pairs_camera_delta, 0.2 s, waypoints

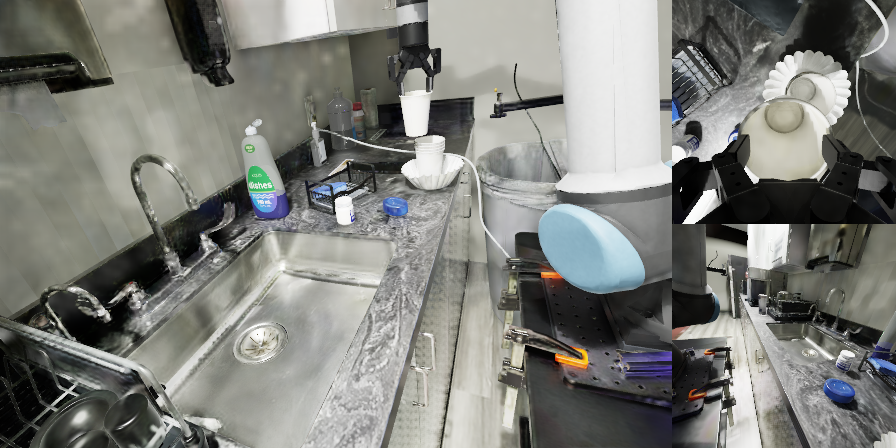R 212 -358 905, 15 88 46, 98 -20 6, 66. Camera 421, -15 -87 -46

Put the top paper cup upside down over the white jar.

position x=-81 y=+30 z=-47 rotation rx=+0.4 ry=-0.1 rz=+0.1 grip=+1
